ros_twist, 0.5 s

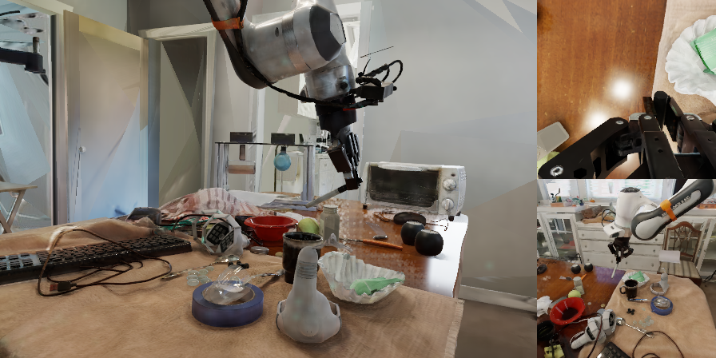R 749 10 195, 29 -14 -95, -91 -33 -23, 11. Camera 159 -368 262, 69 72 -10, 73 -69 4

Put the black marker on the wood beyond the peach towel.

twist: {linear: {x: 0.057, y: 0.009, z: -0.046}, angular: {x: 0.52, y: 0.11, z: -0.47}}
gripper: {position: 0.000}
